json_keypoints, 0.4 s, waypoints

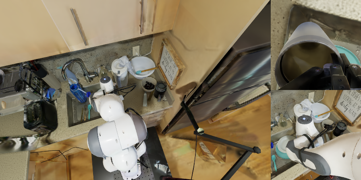R 437 26 298, -1 4 -100, -26 96 4, 8. Camera -70 -39 1309, 49 -14 -86, -28 -96 0
{"arm": {"points": [437.3, 22.1, 417.7, 440.3, 13.1, 297.3, 433.0, 39.7, 298.3]}}

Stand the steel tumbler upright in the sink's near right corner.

{"arm": {"points": [432.0, 20.4, 319.0, 432.6, 16.7, 198.6, 427.4, 36.0, 199.7]}}
